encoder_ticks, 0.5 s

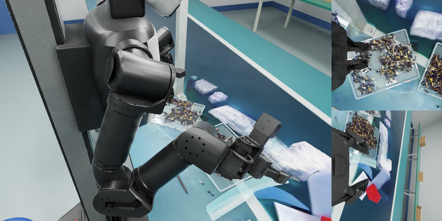R joints 20 -8 -27 -154 19 71 60, 372 -335 225, 77 21 -60, 27 -96 1, 92. L joints -40 83 -72 -129 44 56 -15, 271 323 33, 9 -16 -98, -88 -47 0, 16. Camera -92 -696 812, 25 75 -61, 95 -32 0
2272,1958,1741,299,2263,2855,2728,92,1598,2990,1231,580,2554,2684,1882,16

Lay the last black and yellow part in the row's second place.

2272,1958,1741,299,2263,2855,2728,92,1607,2970,1222,602,2543,2678,1889,17
